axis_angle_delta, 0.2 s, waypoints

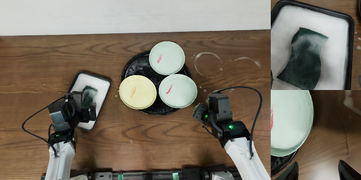R 263 -232 123, 48 -1 -88, -44 -87 -23, 45. L 318 266 105, 74 -18 -65, -15 -98 9, 95. Camera 70 56 909, 35 -2 -94, -4 -100 1

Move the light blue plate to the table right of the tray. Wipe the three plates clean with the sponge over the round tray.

right position: 2.6 0.0 0.3; rotation: 0.55 0.68 -0.49 17.2; gripper: 4.2
left position: 3.2 0.6 -0.3; rotation: 0.52 0.47 -0.71 11.3
